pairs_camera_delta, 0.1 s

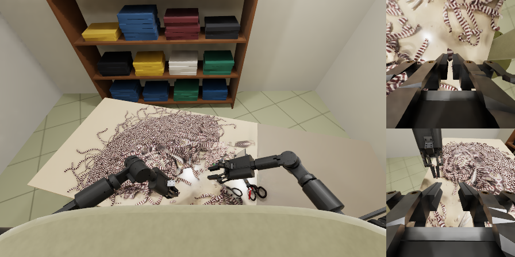R 87 215 800, -79 30 54, 14 -76 63, 31. L -92 332 862, 40 60 69, 2 75 -66, 8. Base. Camera 980, -2 -64 -77

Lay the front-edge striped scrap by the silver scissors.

R: position x=+0 y=+0 z=+0 rotation rx=+0.0 ry=-0.1 rz=+0.0 grip=+1 | L: position x=+7 y=-8 z=+1 rotation rx=+0.0 ry=+1.8 rz=-0.3 grip=-4 | base forward=+0 left=+0 turn_left=+0.0
